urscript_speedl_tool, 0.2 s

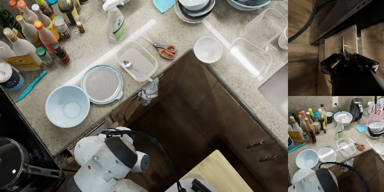R -243 1465 122, -73 67 16, -48 -66 57, 13. Camera 1258, 0 96 28, 100 0 0

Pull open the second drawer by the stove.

speedl(in_tool([0.038, -0.110, -0.070, 0.32, 0.01, 0.15]), a=5)
rq_move(255)
